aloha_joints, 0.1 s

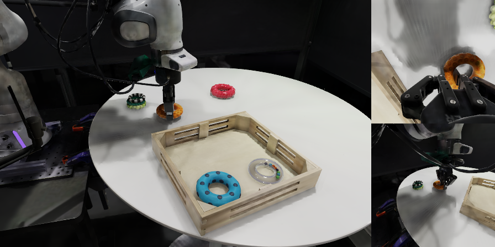R joints -21 6 11 -143 -5 148 5, 470 -77 24, 1 0 -100, 18 98 0, 25. Camera 376 -760 434, 18 82 -54, 98 -20 1
[-0.365, 0.104, 0.192, -2.491, -0.082, 2.582, 0.085, 0.28]

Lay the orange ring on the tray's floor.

[-0.364, 0.019, 0.200, -2.480, -0.039, 2.481, 0.055, 0.00]
